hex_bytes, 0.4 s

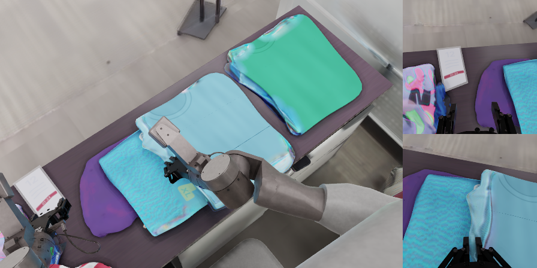R -74 855 329, -49 76 43, 66 0 75, 9. L -315 772 188, -23 76 60, 85 -14 50, 56. Camera 943, 0 90 43, 100 0 0

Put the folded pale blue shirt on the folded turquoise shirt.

8035628E081C7F17E5FFF80080080080080080034A
